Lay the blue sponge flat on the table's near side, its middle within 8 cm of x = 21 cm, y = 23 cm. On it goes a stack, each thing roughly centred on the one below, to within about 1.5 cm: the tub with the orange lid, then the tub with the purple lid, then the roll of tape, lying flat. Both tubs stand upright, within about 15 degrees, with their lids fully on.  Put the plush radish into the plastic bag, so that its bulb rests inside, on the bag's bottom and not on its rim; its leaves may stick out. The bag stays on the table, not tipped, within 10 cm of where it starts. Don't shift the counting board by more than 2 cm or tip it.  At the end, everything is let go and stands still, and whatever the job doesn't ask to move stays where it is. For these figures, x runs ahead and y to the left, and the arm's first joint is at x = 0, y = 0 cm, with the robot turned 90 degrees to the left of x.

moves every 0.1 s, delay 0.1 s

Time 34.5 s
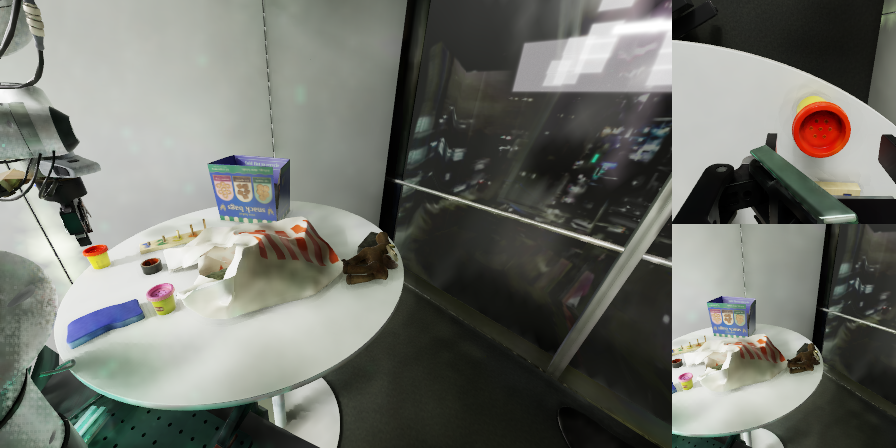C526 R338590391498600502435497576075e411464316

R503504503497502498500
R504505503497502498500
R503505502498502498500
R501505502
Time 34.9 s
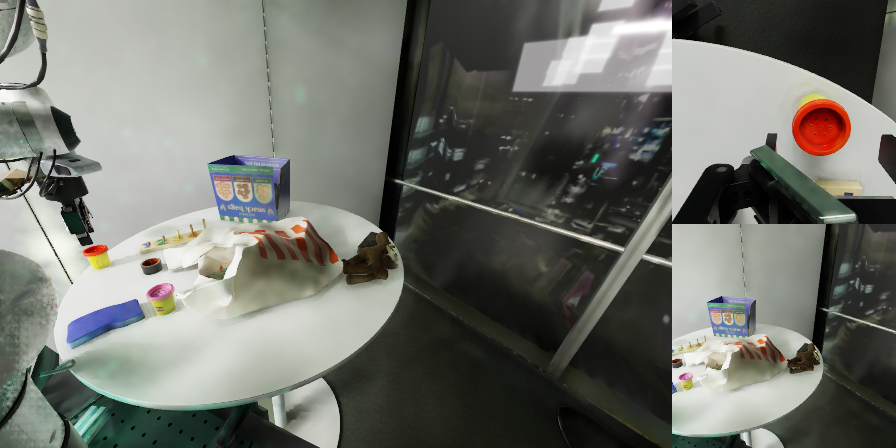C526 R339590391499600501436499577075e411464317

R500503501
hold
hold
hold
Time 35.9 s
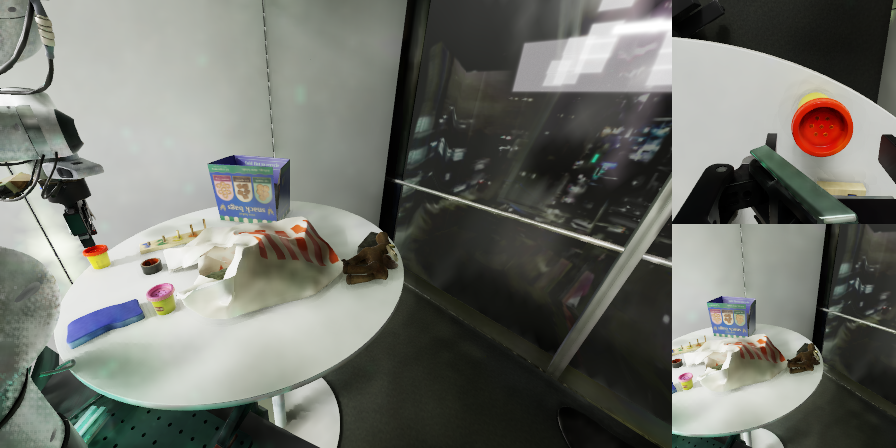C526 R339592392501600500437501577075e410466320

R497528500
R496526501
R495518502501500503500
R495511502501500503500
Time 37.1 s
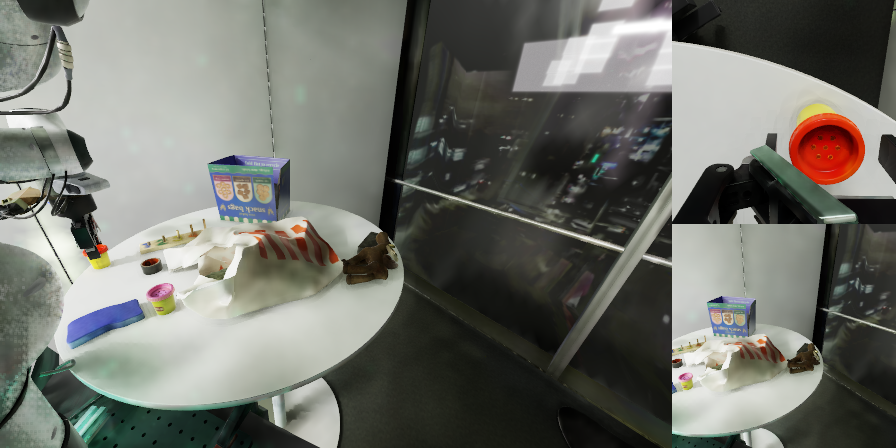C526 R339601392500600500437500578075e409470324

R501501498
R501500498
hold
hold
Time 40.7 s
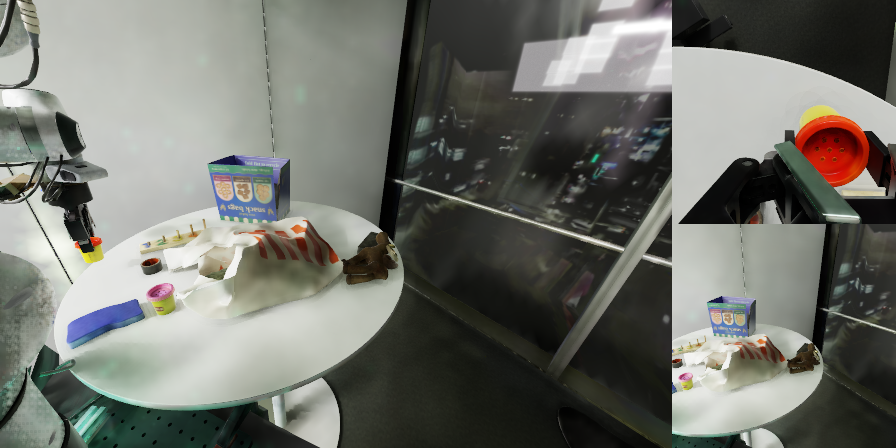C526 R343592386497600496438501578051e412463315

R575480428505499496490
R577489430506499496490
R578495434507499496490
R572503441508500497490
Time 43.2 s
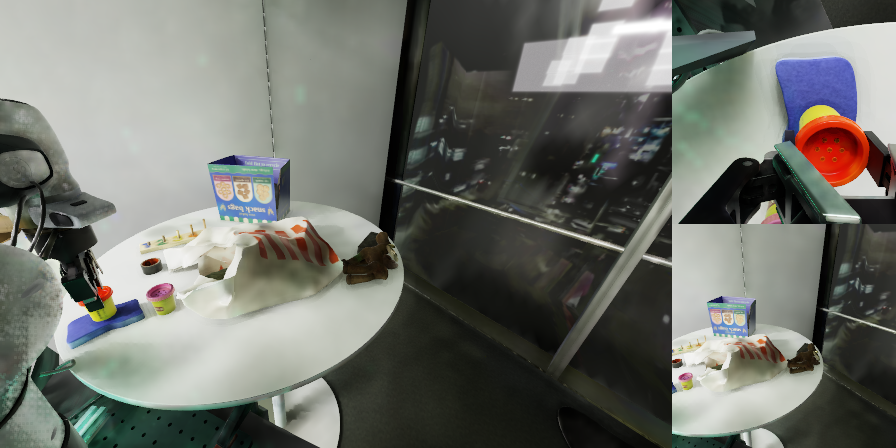C526 R384596343499600501436499577051e412454260

R501504501499500499522
R502502502500500499522
R502501502500500499522
R502500503500500499515
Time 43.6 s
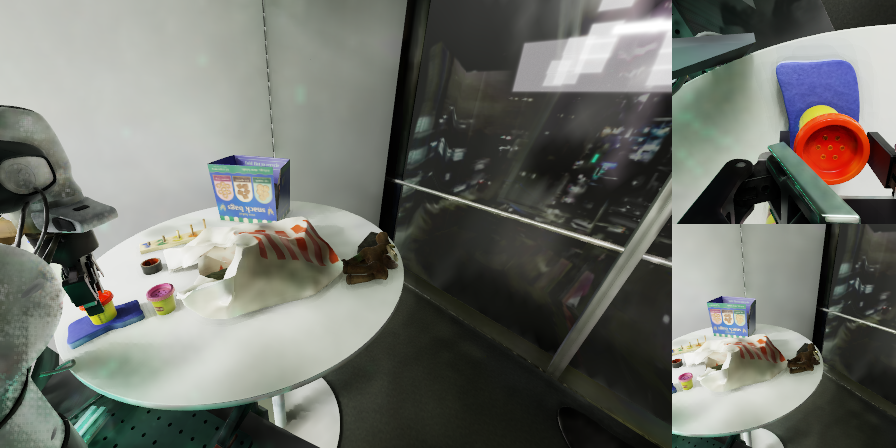C526 R383598343499600500436499577062e412453262

R502500502500500499506
hold
hold
hold
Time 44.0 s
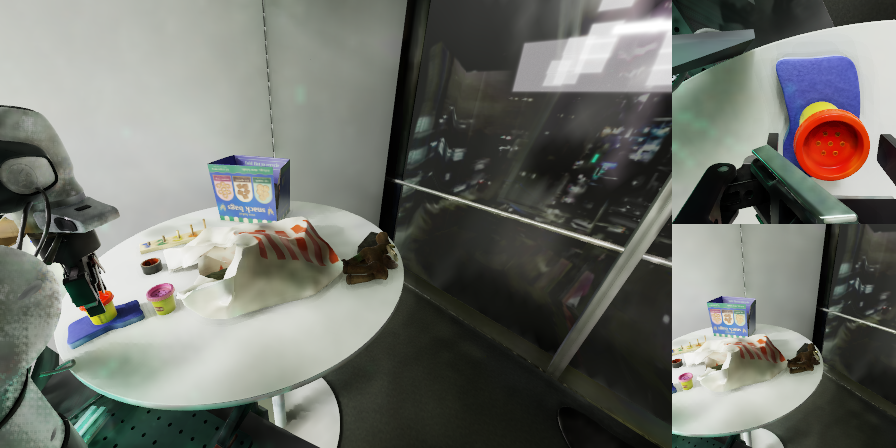C526 R384598343499600500437499578073e412453262

hold
hold
hold
hold
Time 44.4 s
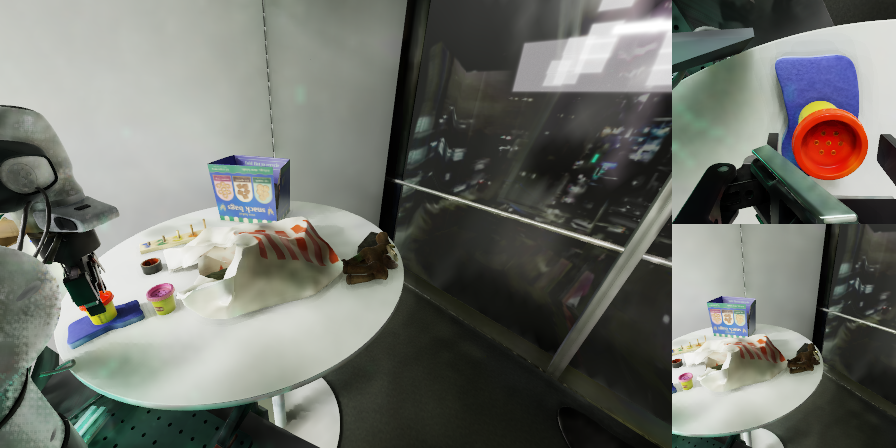C526 R384598344500600500436499577073e411453262

R501491500
R503481500
R517467505
R531455510
R549460516
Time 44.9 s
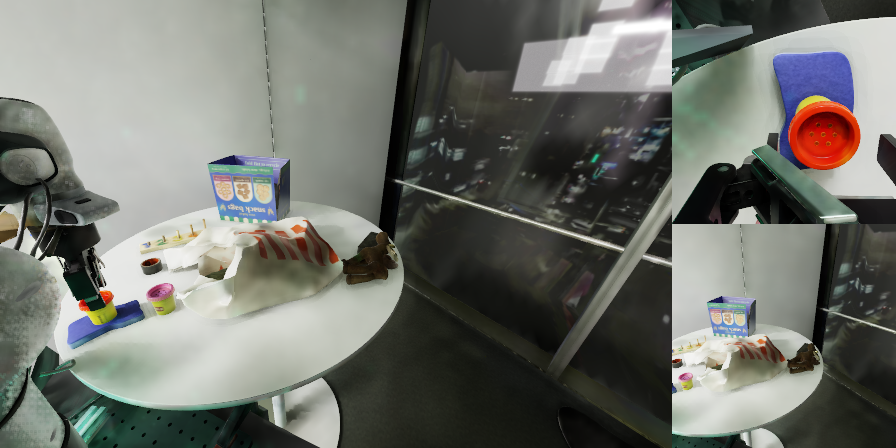C526 R385594345500600500436500577073e412454259

R560470519
R557489516
R549504512
R531513505
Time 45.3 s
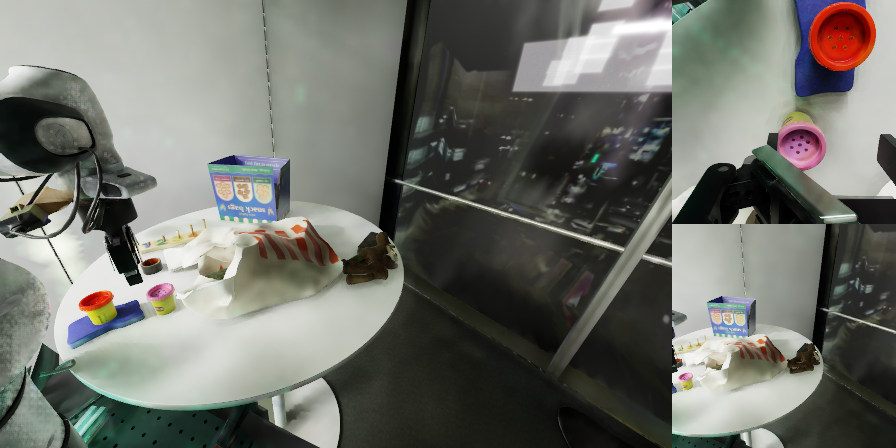C526 R401586352501600502437499578073e412455254

R517517502
R506514500
R502509499
R501505499
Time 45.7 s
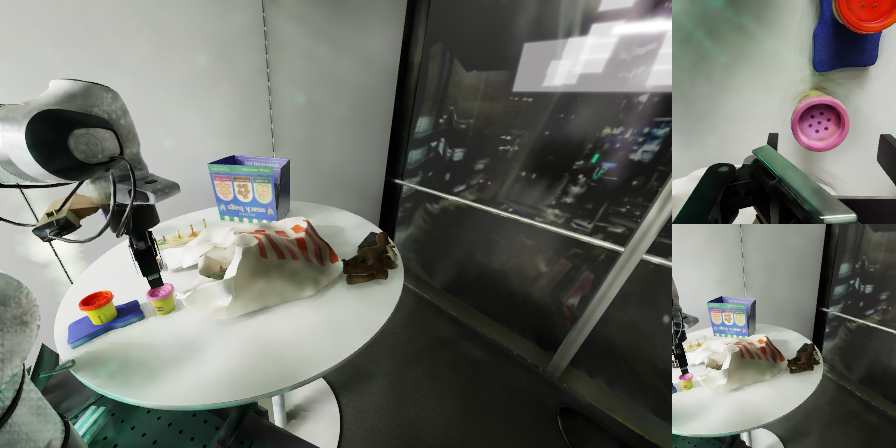C526 R408590354500600500437500578073e412454259

R501502499
hold
R501501498
R500501498
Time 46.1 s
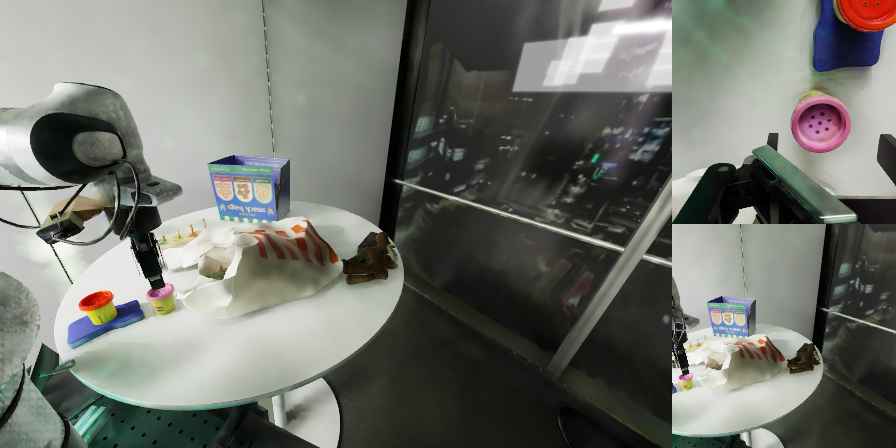C526 R408591354500600500437500577073e412454260

R499501498
R498500498
R498499498
hold
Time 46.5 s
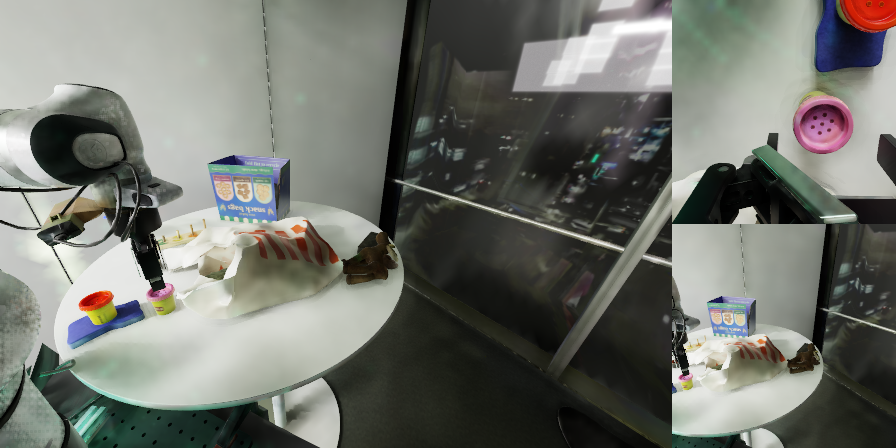C526 R408591353500600500436500577073e412454260

hold
hold
hold
R500506500
R498514501
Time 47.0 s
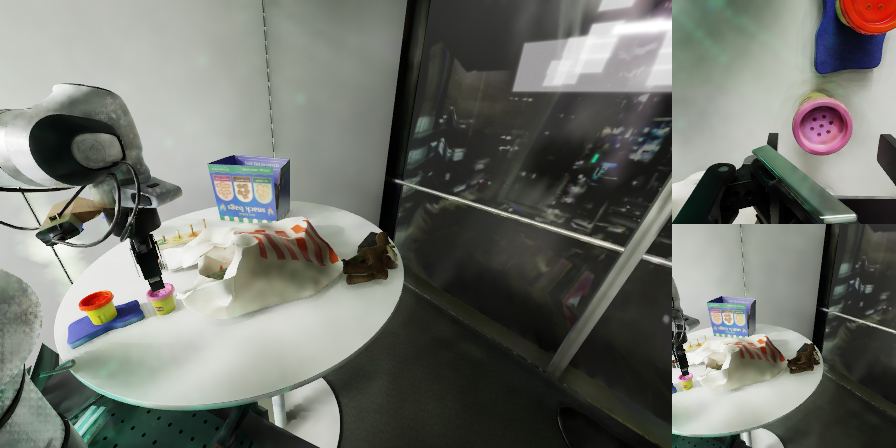C526 R408591353500600500436500577073e412453261

R498521500
R497528500
R496529499
R496528500
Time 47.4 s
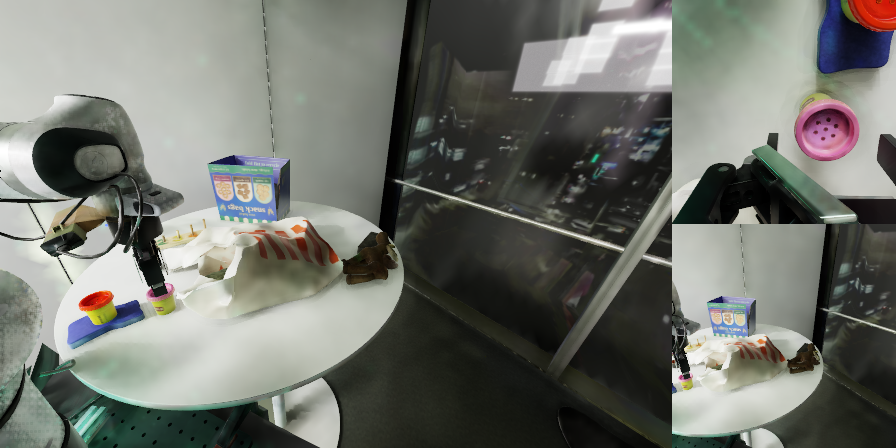C526 R408595353500600502436498577073e413453264

R497521501
R498514502
R499508502
R499504503
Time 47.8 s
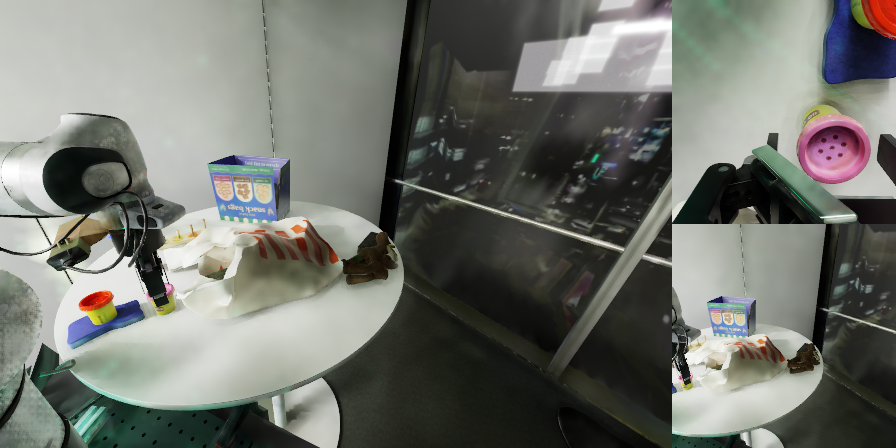C526 R408600353499600501435499576073e414452270

R499503503
R499502503
R499502503
R499501503
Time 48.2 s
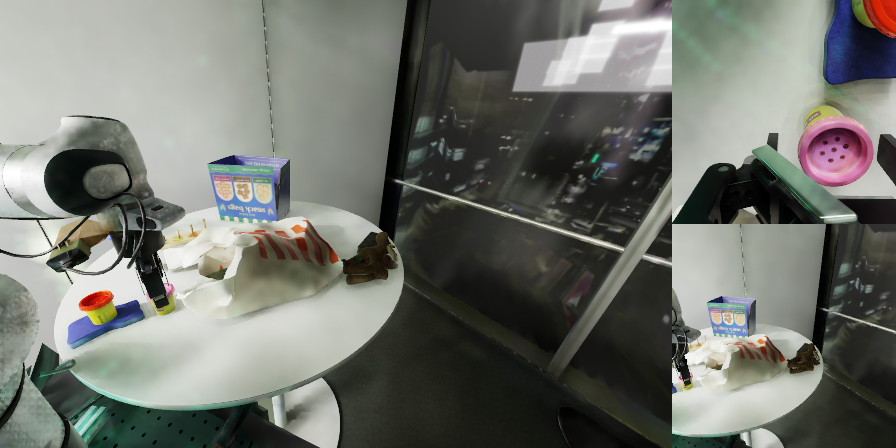C526 R408601353500600501436500577073e413452272

R499500502
hold
hold
hold
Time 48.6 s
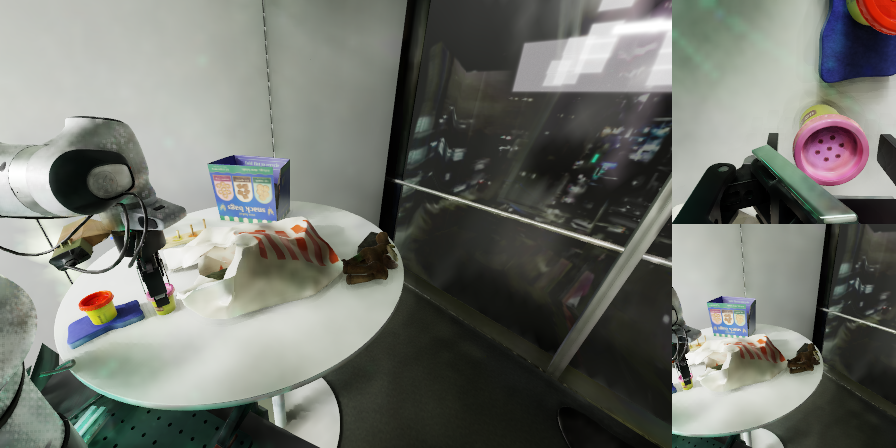C526 R407601353500600500437500577073e413452273

hold
hold
R500500499500500500460
R500500499500500500460
R500500499500500500460
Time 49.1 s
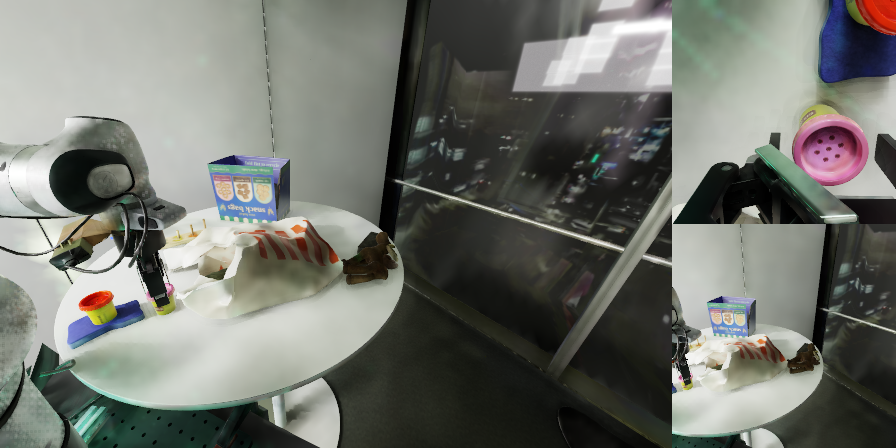C526 R407601353500600500437500577065e413452273

R500500499500500500460
R500500499500500500460
R500500499500500500460
R500500499500500500460
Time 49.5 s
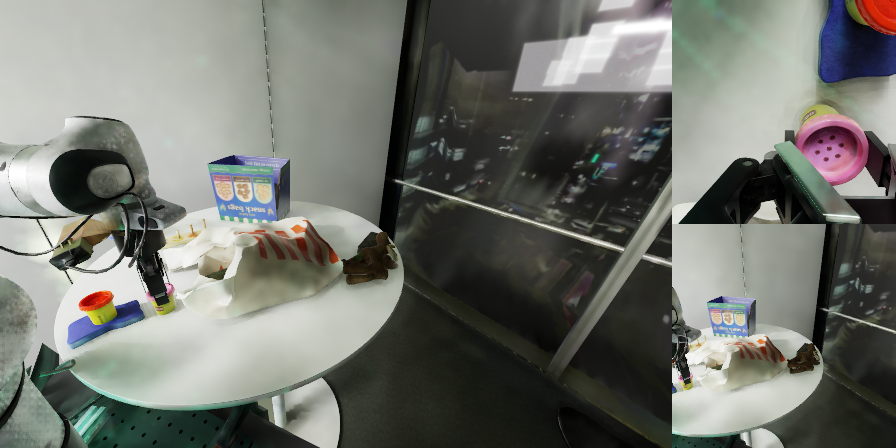C526 R407601354500600500437500577051e413452273

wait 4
R499490498
R498480498
R490459495
R481441492
R466431488
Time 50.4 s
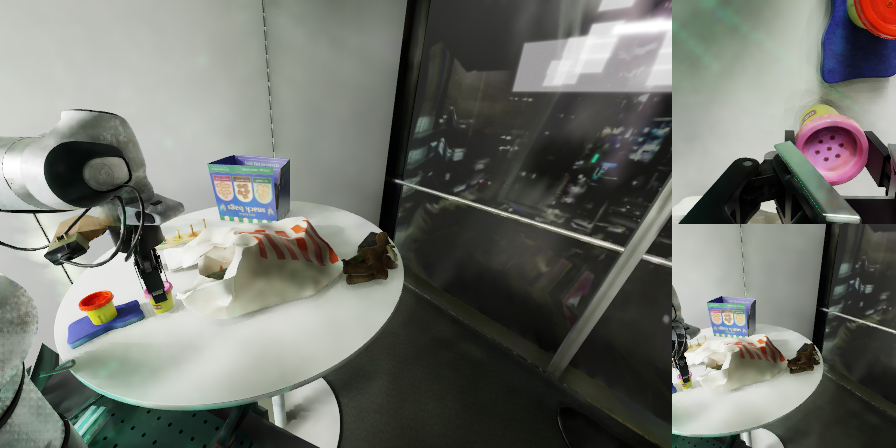C526 R407599353500600499436501577051e413452270

R455428483
R448443477
R446459475
R455486478
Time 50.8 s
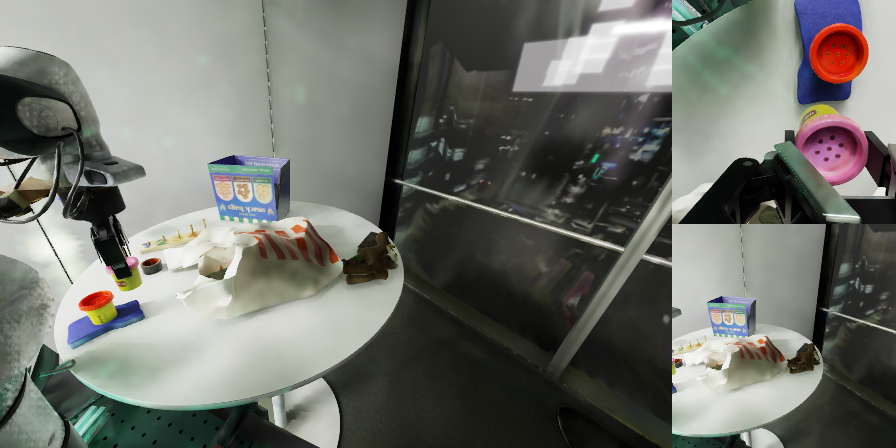C526 R395580349501600500436501577051e412457247

R465506483
R478517489
R487520493498501503490
R490515498499501503490
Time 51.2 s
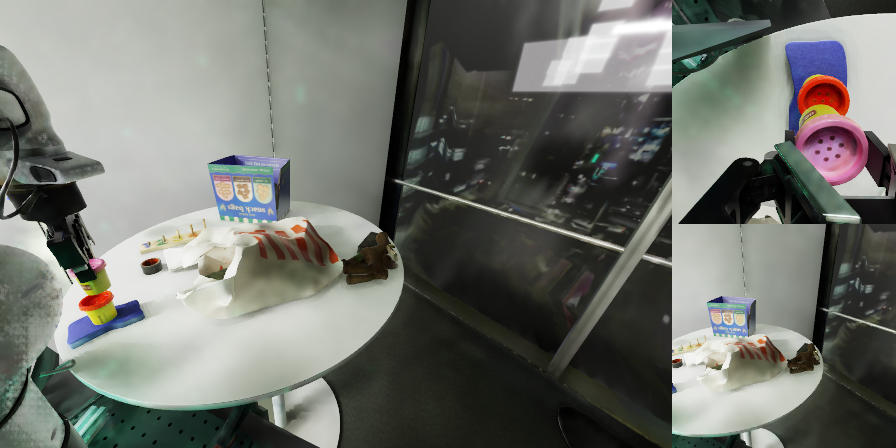C526 R386580343503600501436501577051e413459241

R491509501499501503490
R491505502500501503490
R491502503501501503490
R492501503501501503490
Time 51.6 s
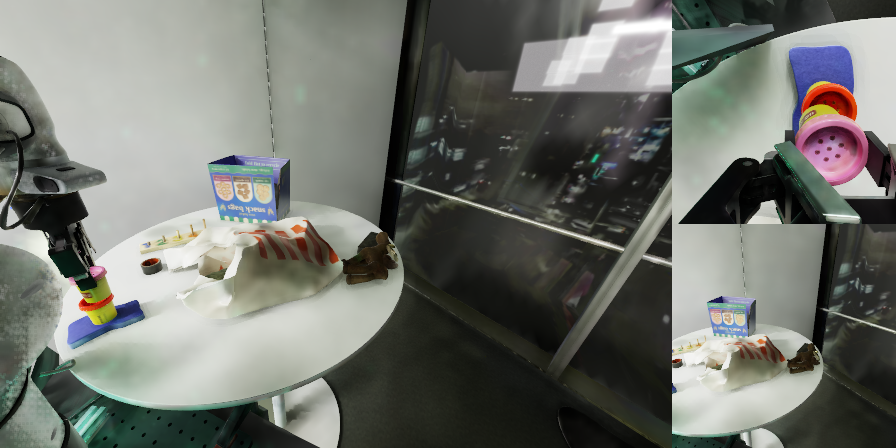C526 R386583343503600499436502577051e413458244

R492500503501501503490
R493500502
R495500501
R497500500
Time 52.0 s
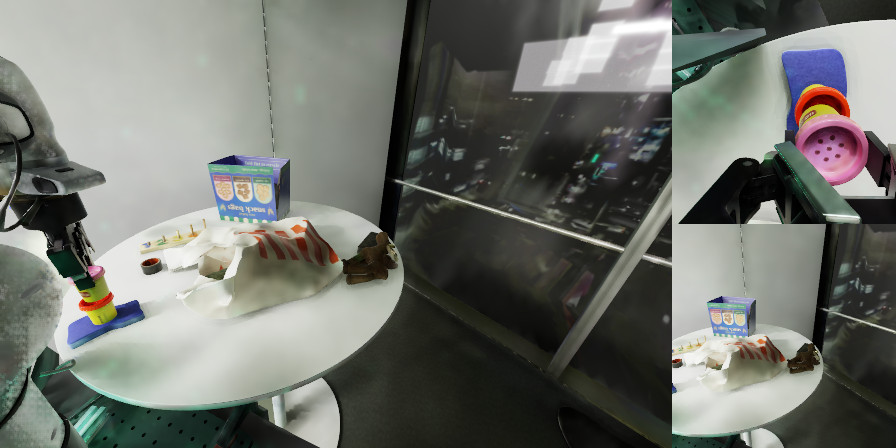C526 R385583343501600500437500578051e413458244

hold
hold
hold
R497504501
R495509501
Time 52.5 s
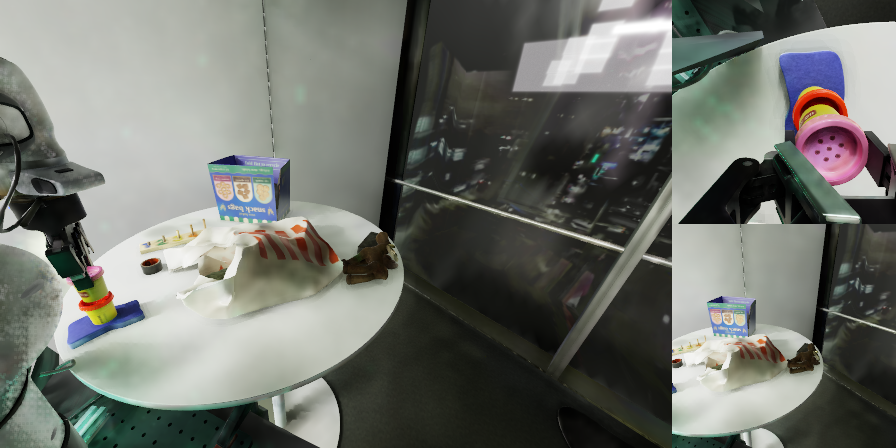C526 R384583343500600500437500578051e413458245

R496513501
R498515500
R500512499
R502509498
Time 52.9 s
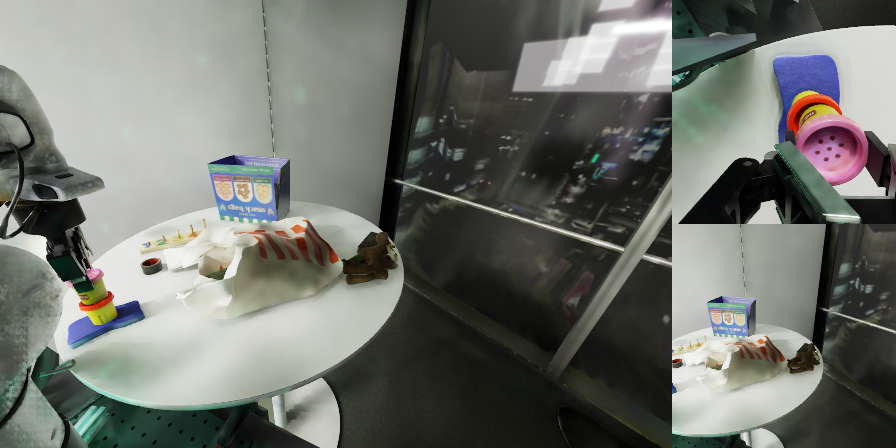C526 R382585344500600501436499577051e413457247

R503508496498500499522
R503508496498500499522
R503508496498500499522
R504507497498500499515
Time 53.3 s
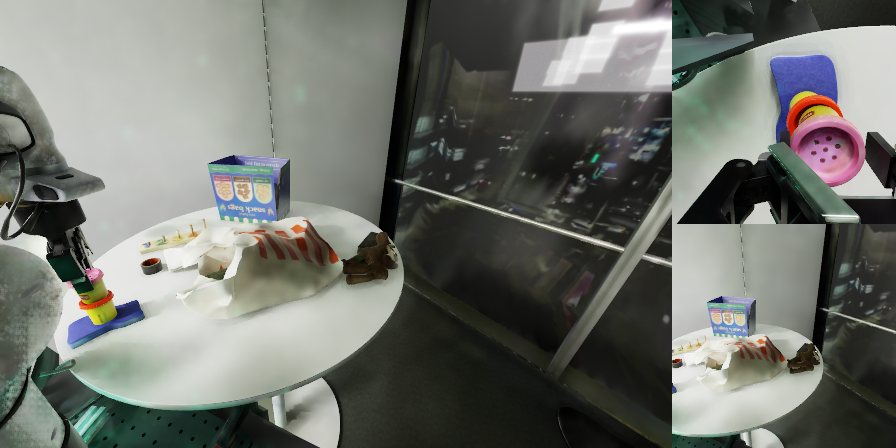C526 R382586344500600501436499577062e412457248

R504504499499501500506
R504501501
R504499502
R503498501
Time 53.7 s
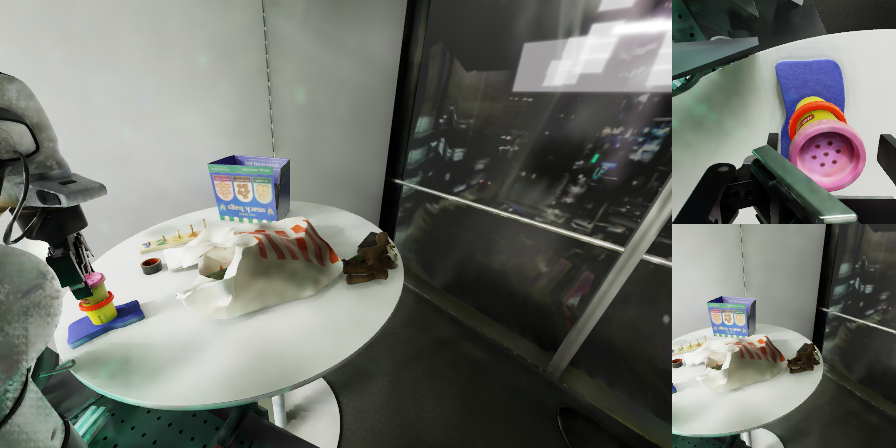C526 R382588343500600499437501577073e412456250

R502498501
R501498500
R501498500
R501498500
R501486503
R500474505
R497464526
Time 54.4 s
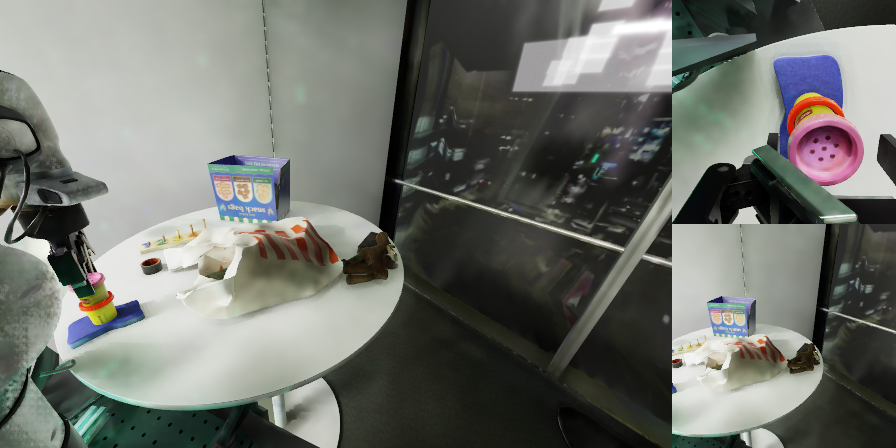C526 R383586344500600500437500578073e412456250

R493457547
R491474569
R489494583496499499500
R486523586494499499500
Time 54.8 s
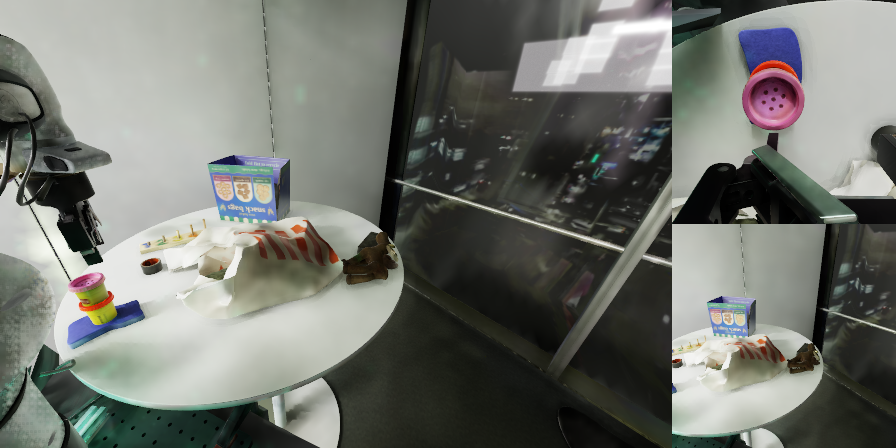C526 R382575357500600505437496578073e411456253

R481544588493500501500
R478557576494500502500
R477561563494501503500
R480554543495501503500
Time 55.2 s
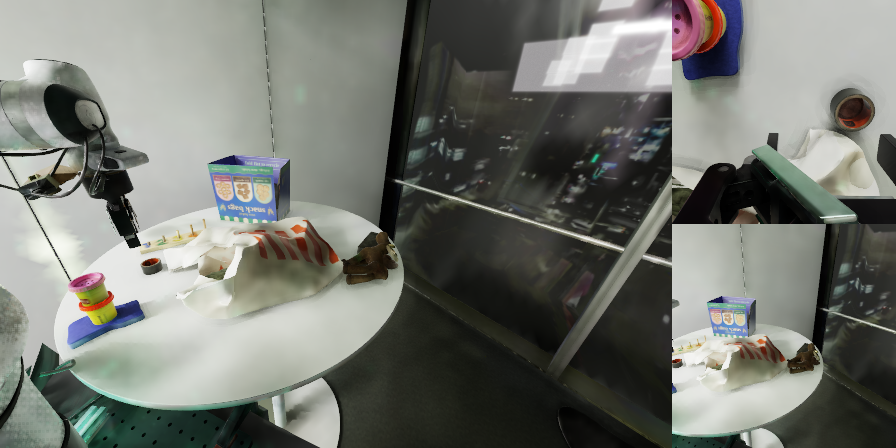C526 R381584379503600504436499577073e412453283

R482544528496501503500
R487527517
R492514511
R495506508
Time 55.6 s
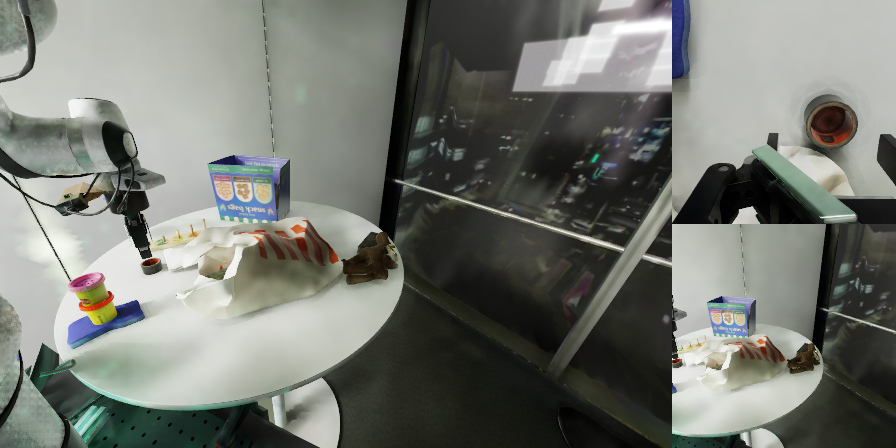C526 R378595386499600500436500577073e418457303

R497503507
R498503506
R498504504
R498504501
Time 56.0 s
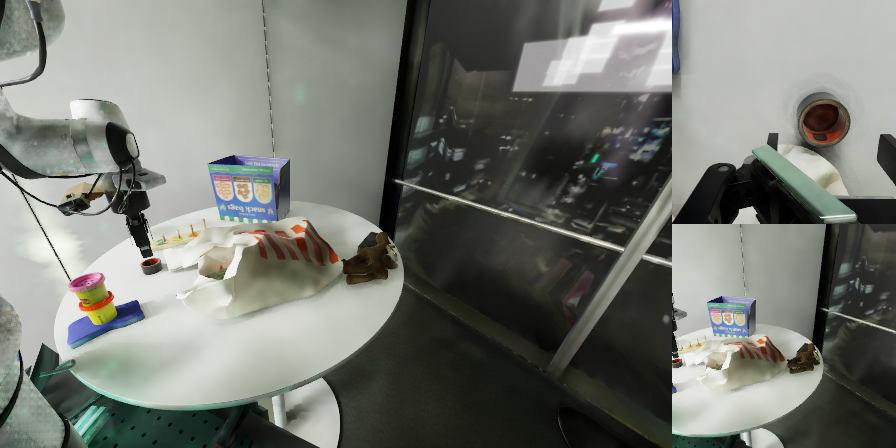C526 R377596388499600500437499577073e418458305

R498503500
R499502499
hold
hold
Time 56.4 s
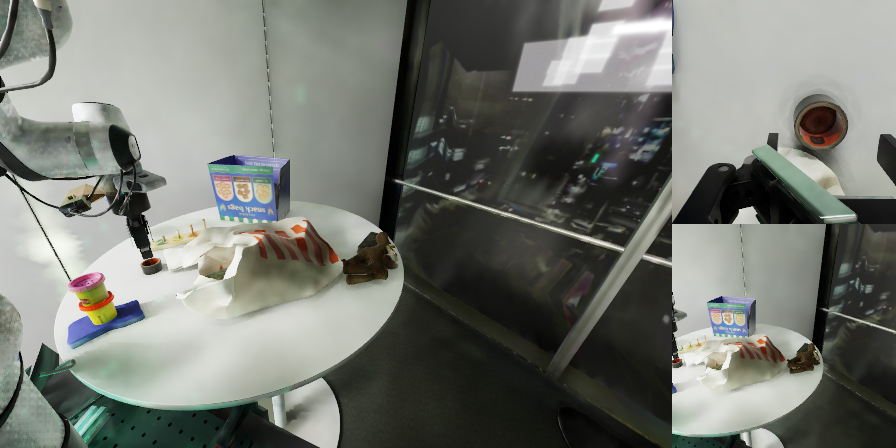C526 R377597389499600500437500578073e419458307

hold
R501499499
R502499499
R502499499
R501499499
R501499499
R501499499
R501499499
R501499499
R501499499
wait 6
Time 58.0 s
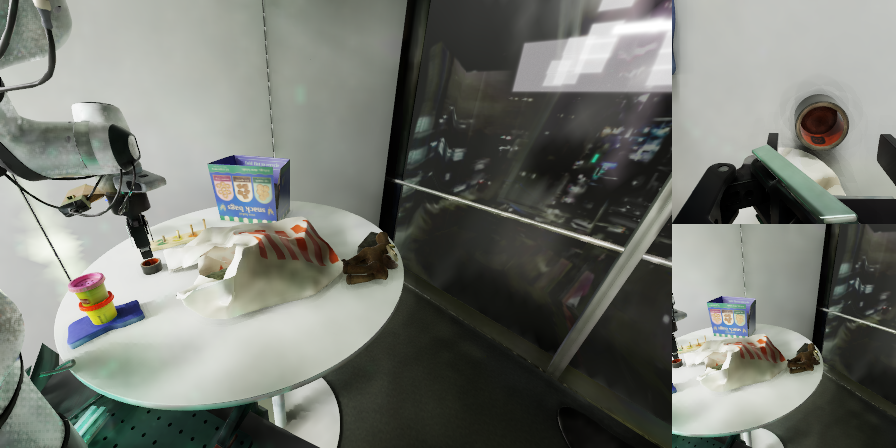C526 R377597389500600499437500578073e418458307

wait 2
R499507500
R499514501
R498522500
R497530500
R496532501
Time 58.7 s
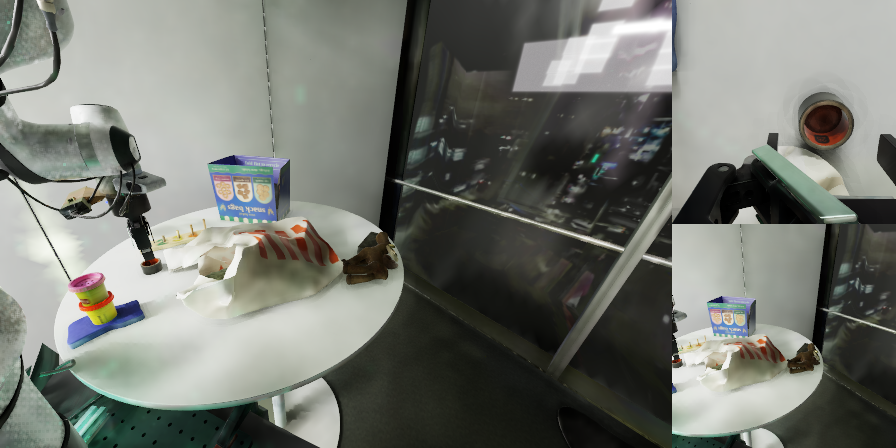C526 R378599388502600499436502577073e419459308

R494531502501500503500
R493523503501500503500
R493516503501501503500
R493510504501501503500
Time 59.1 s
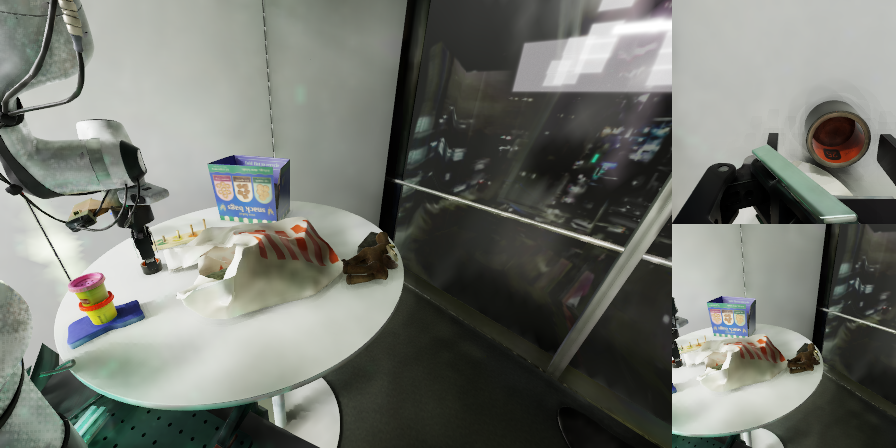C526 R378605388503600499436503577073e419461313

R493506505502501503500
R493506505502500503500
R493506505502500503500
R495506503
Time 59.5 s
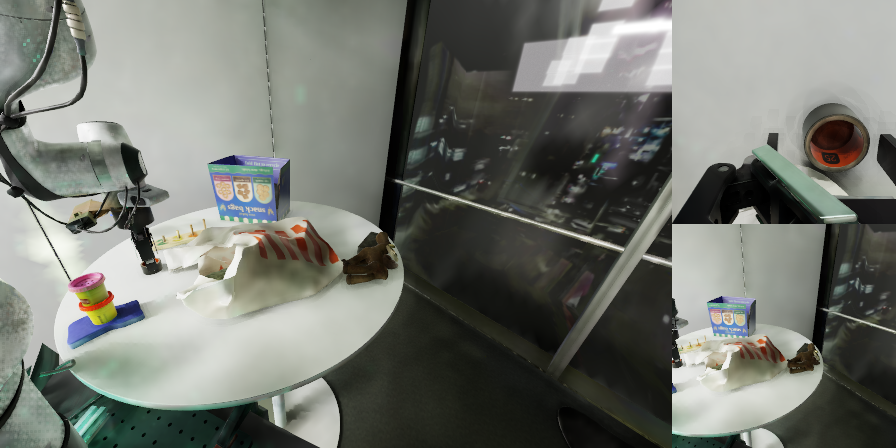C526 R377606388502600499437502577073e419462314

R497505501
R498503501
hold
hold
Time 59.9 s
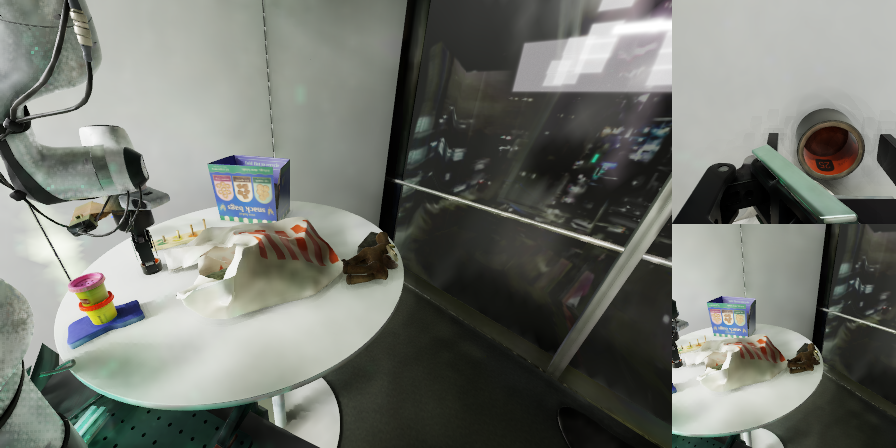C526 R376608389500600500437500577073e420462315

hold
hold
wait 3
R501499500500500500460
R501499499500500500460
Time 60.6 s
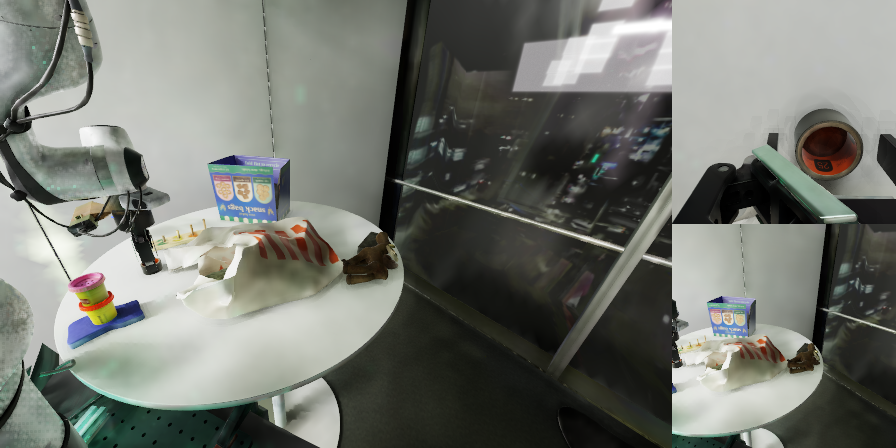C526 R376608389500600500437500577072e420462315

R501499499500500500460
R501499499500500500460
R501499499500500500460
R501499499500500500460
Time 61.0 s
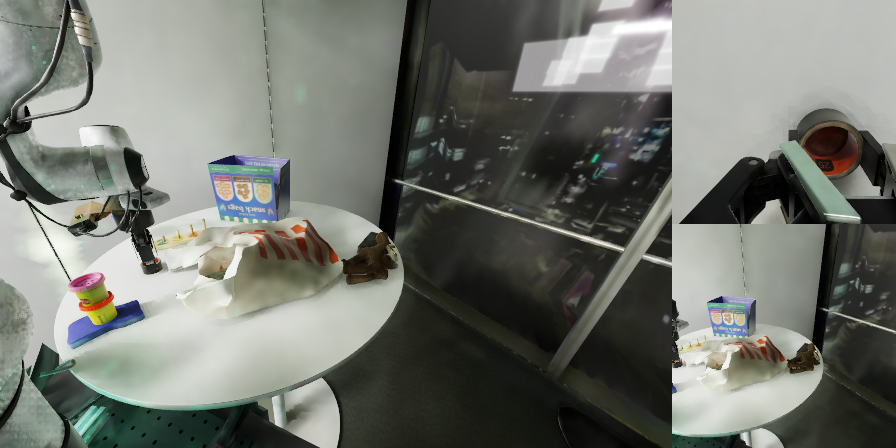C526 R376607389500600500437500577046e420462315

R501499499500500500460
R501499499500500500460
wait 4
R501488497
R501476495
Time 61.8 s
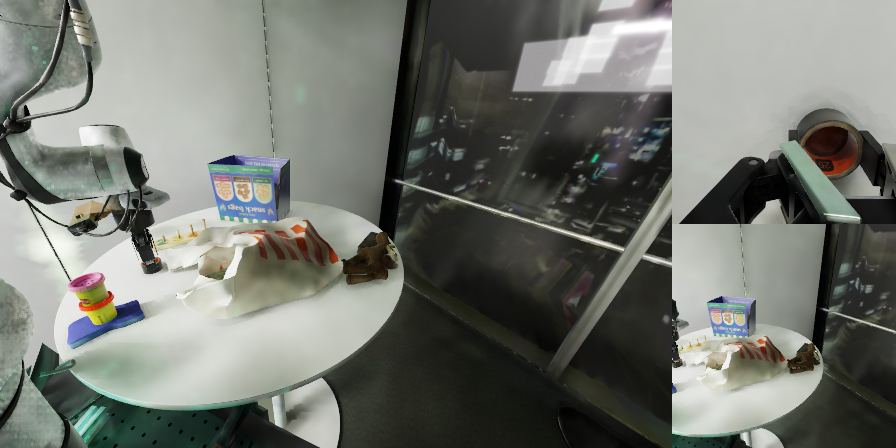C526 R376607389500600500437499577046e420462314

R503454483
R506436470
R511427451
R515424437499498497490
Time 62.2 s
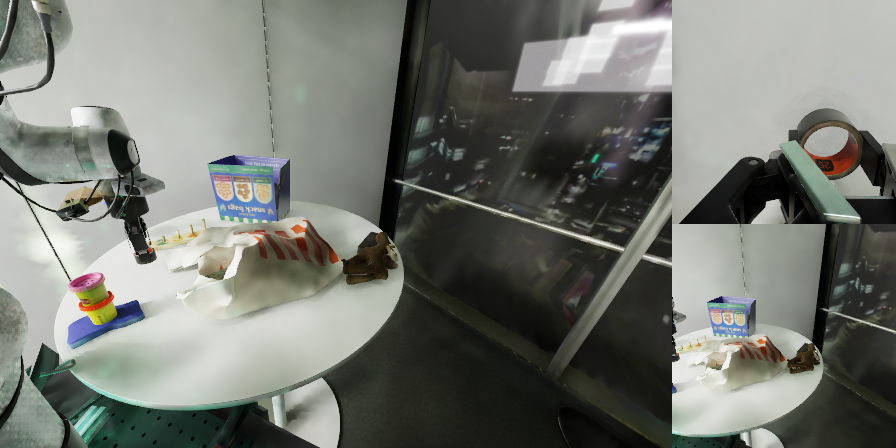C526 R375596387497600500438498579046e417458303

R519433423500498497490
R521441415501498497490
R520457413502498498490
R520470416502498499490
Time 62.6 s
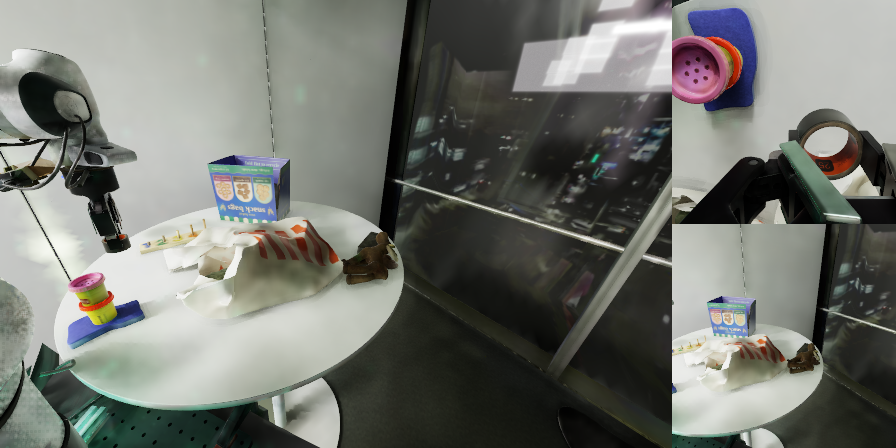C526 R377579370499600498438501579046e410453275

R517490429
R514505442
R510514462
R506518476
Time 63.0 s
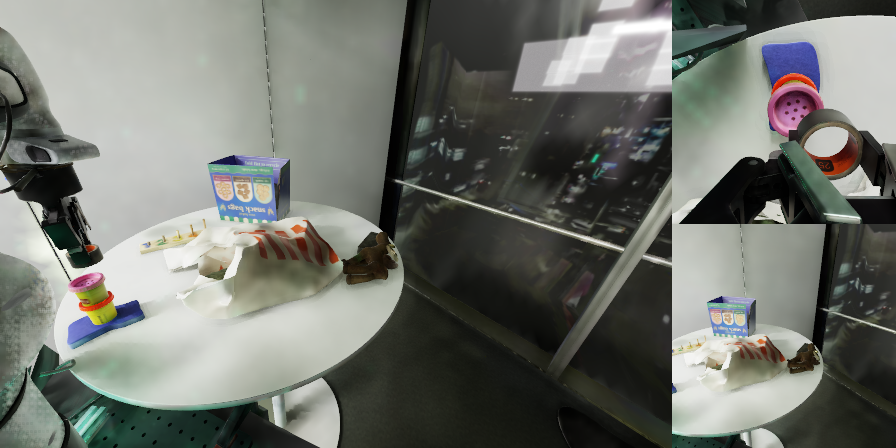C526 R382574347502600500438501578046e410459243

R501513489499498503490
R497508497500498503490
R495503501500498503490
R493501501500498503490
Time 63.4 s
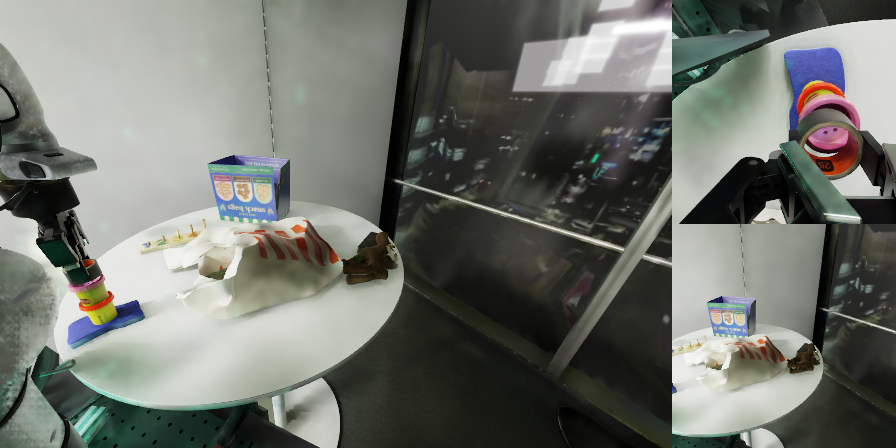C526 R385577343502600500438502579046e411461239

R493501501500498503490
R493501501500498503490
R495501501500498502490
R496501501
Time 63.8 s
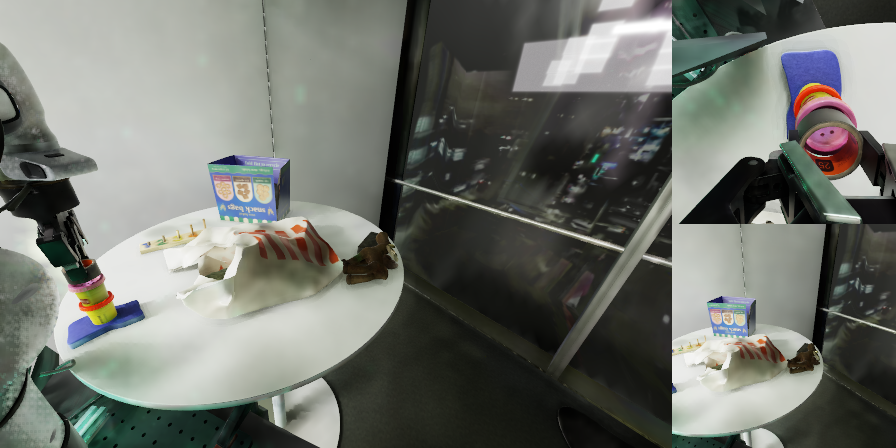C526 R384577343501600500438500578046e411461239

R498501500
R498501500
hold
hold
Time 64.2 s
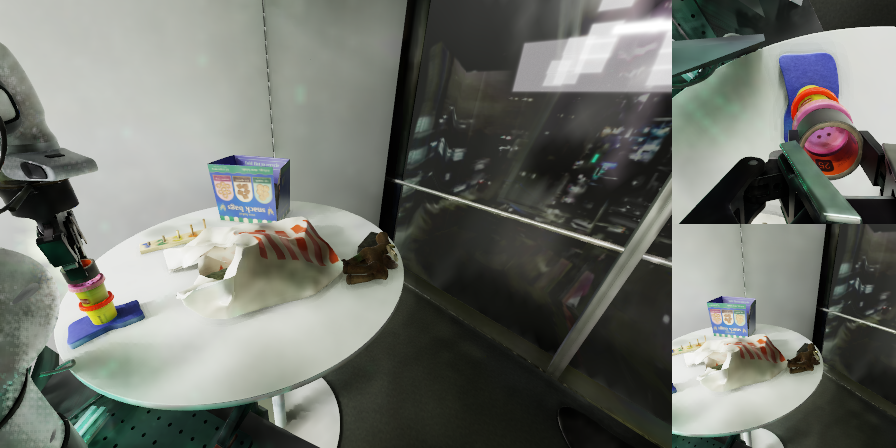C526 R383577343500600500437500577046e411461239

hold
hold
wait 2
R499504502
R499509503
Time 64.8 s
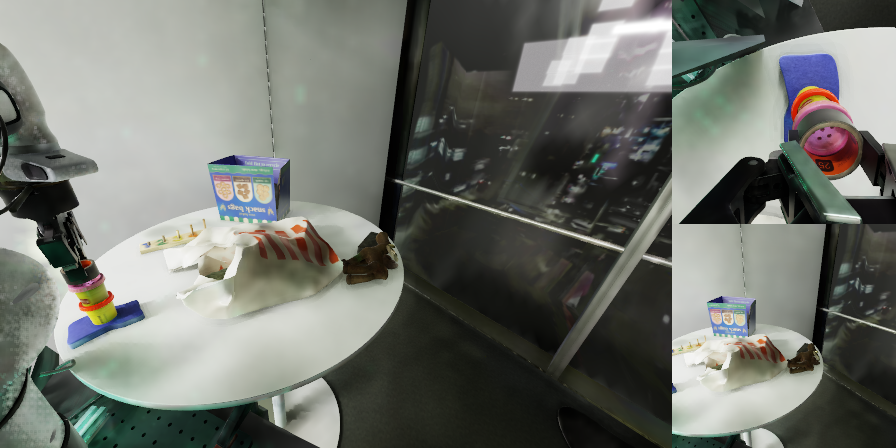C526 R383578343500600500437500577046e411460240

R499509502
R501507501
R502504501499501500522
R502502501500501500522
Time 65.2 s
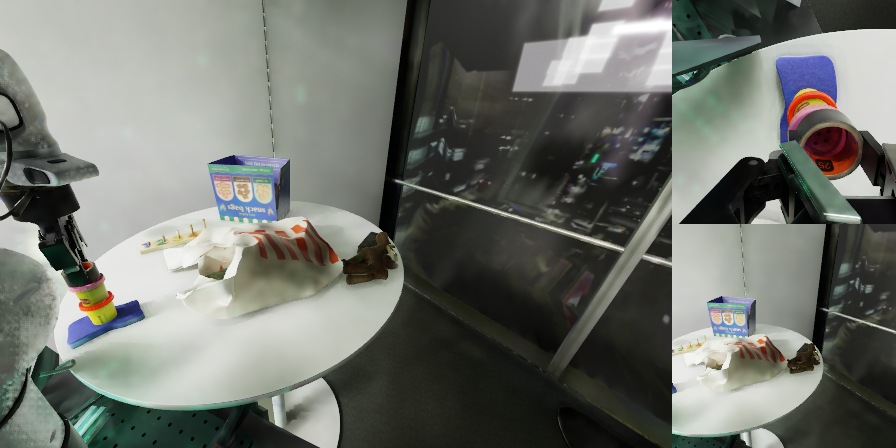C526 R382579343500600500436500577046e411460241

R503501501500501500522
R503501501500501500515
R503501500500501500506
R503501500
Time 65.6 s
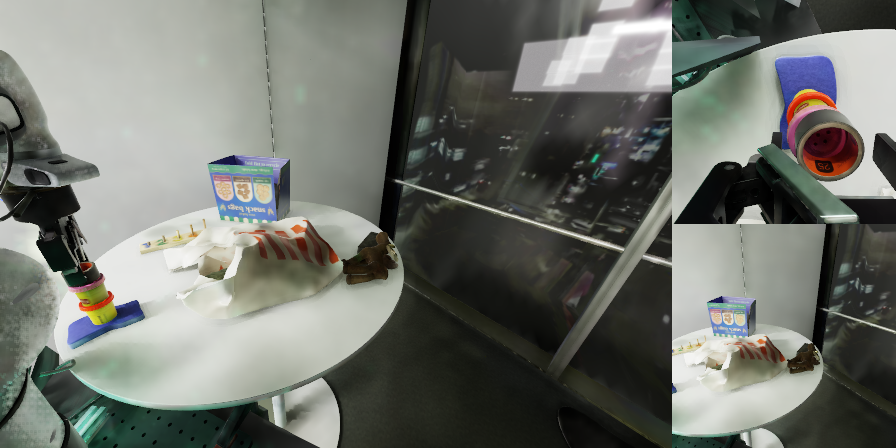C526 R382580343499600500436500577068e411459242

R503501500
R502500500
hold
hold
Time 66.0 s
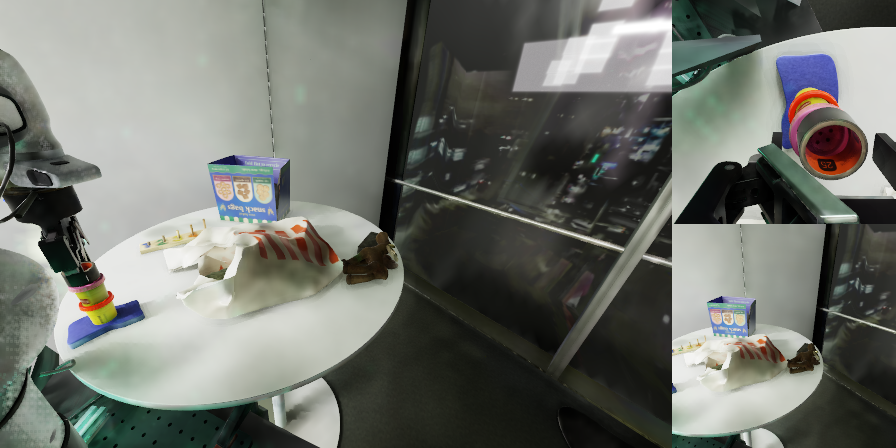C526 R383580343499600500437500578068e411459242

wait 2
R500490500
R500481500
R500464500500499499508
R500448499499499499508
R501442499499499499515
R504442499499499499508
